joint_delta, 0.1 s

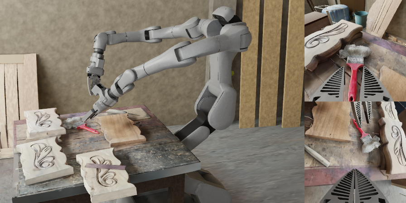R joints -24 -62 -57 -67 4 5 72, 638 -362 124, 29 34 -89, 95 0 31, 0. L joints -2 13 118 -61 -95 17 -4, 707 -125 67, 47 -54 -70, -79 -62 -5, 51. Camera 1000 1686 821, -32 -88 -34, -94 34 0

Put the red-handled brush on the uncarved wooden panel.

L503498501509502499493501
